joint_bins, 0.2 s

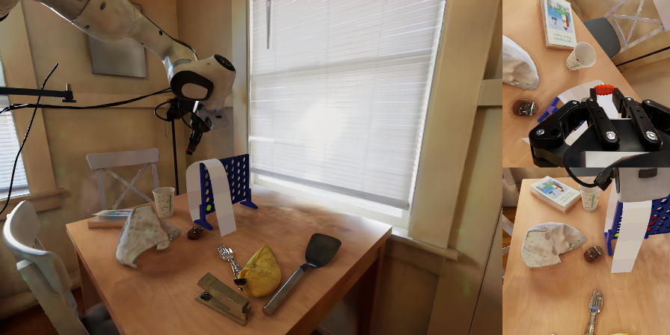R joints 31 23 -22 -98 54 117 26, 649 269 298, 4 64 -77, 67 56 50, 30. Camera 174 -503 434, 70 68 -23, 70 -71 0

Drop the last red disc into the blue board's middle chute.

115 143 132 153 131 114 153 1
